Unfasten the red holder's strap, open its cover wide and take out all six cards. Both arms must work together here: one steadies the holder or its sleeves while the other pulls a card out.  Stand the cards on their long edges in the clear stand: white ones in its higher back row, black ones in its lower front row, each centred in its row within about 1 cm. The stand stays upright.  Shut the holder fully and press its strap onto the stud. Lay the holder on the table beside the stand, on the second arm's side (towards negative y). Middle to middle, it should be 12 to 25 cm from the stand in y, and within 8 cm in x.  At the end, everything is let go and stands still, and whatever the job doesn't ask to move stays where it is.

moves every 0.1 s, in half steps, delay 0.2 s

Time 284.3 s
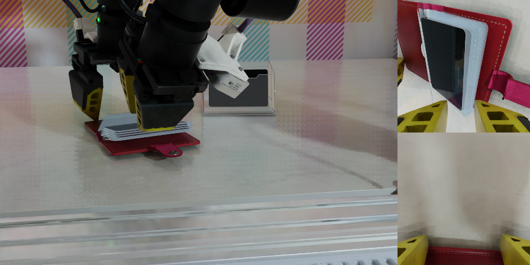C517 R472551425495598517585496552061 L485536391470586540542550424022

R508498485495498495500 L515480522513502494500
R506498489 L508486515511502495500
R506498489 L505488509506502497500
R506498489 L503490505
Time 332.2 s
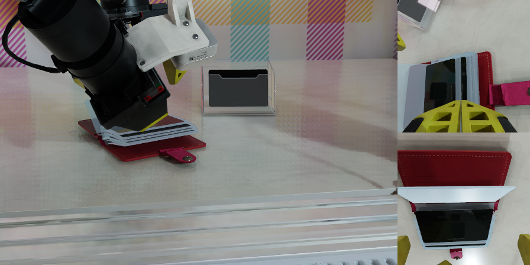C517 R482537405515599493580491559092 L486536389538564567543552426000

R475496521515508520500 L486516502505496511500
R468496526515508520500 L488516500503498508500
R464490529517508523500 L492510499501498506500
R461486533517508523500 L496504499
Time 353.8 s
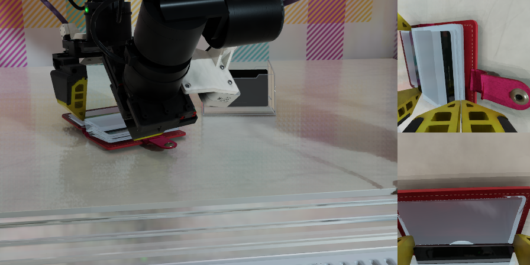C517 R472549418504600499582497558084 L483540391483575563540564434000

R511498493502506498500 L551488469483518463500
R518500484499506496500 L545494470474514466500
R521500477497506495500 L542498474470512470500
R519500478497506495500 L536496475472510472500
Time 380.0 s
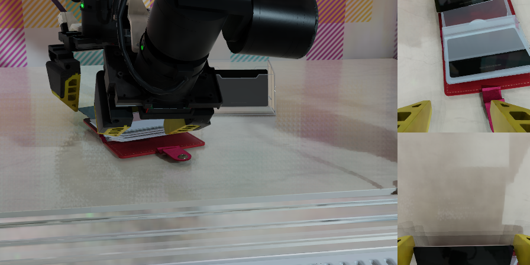C517 R470551424501600508583494555085 L485538381477571566596507527050

R508384515535508527500 L530494500492538483500
R508394527539512528500 L531496496490540482500
R519418535541516526500 L529496494490544482500
R540432534543520522500 L519494491488550482500
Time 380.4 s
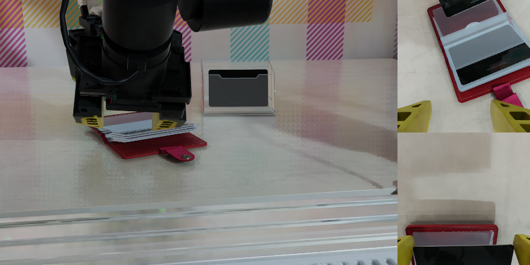C517 R474539426494598521585494552085 L482537381489572568599507508050

R543424538547522525500 L523490491489554480500
R536410545552524530500 L529488492489556480500
R534404549554524530500 L534488491489558480500
R535406549554524530500 L536486499491562481520
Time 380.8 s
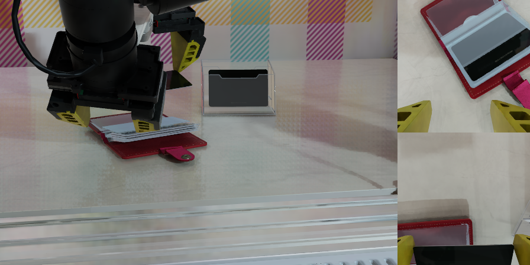C517 R483535428493592538589489543085 L477536380501576565599508489050

R540410548554524530500 L540484506491564481520
R544412547554526530500 L544482514495566481511
R546408549554526530500 L550478515495568481500
R547404551554526530500 L550476515497570479500
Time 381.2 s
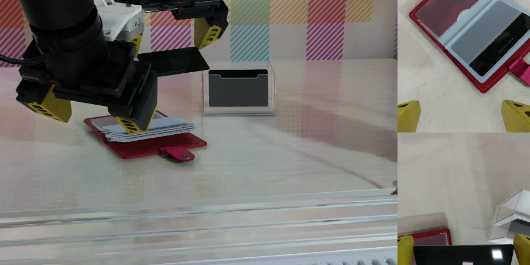C517 R490528433490581557594488533085 L473536382514581557594507467069

R552404550556526530500 L550472515499572478500
R556420548553526526500 L550468515501574478500
R560438547550524521500 L552466515501574476500
R556452544546522519500 L554464516503572476500
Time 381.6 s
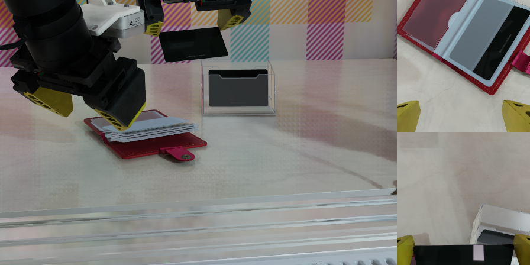C517 R496521438490568572597490522085 L471536386523584548586506449070

R553456538542518516500 L558458516506568475500
R544452532538514515500 L560454517508560475500
R527442526532510515500 L559458512508548475500
R523442523530508514500 L553464507507542477500
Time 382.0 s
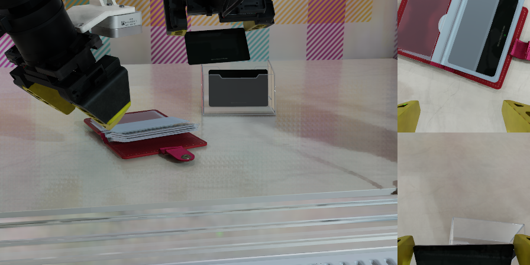C517 R506522443496555583599491511085 L470535389536586537570502428070

R524446519527508512500 L550468507505538478500
R530456516525508510500 L547466513505534478500
R530458514523508509500 L546464515507532479500
R528458514523508509500 L544464514507532479500
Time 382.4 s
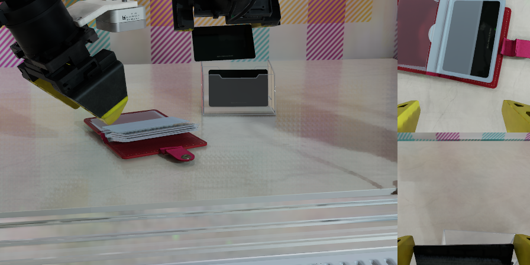C517 R507520445497549587599493507085 L470535389540586532562501421070

R529456512523508509500 L545466512507532479500
R527456512521506509500 L543468512505528478500
R521458509517504508500 L545468510507524477500
R515458506515504508500 L545468508507520477500
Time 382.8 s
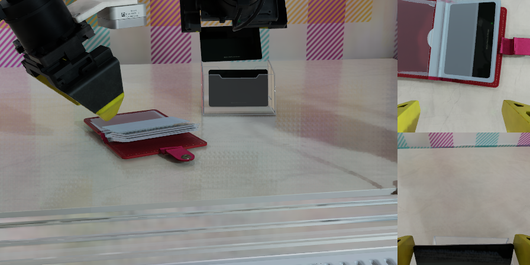C517 R511520447500544590600493504085 L470534391542586528555500416070

R514458504513502508500 L545468508507518477500
R514460502513502508500 L545468510507516477500
R514462502511502508500 L543468512507514477500
R512466502509502505500 L541470512507512479500
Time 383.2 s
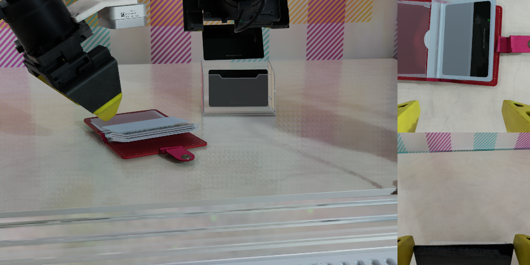C517 R511519447499542591600494503085 L470534390544586526552499414070

R506476503507502505500 L533476511506510483500
R504492501 L525482510506506487500
R502504498 L517488506505504491500
R500506498 L509494505503502494500
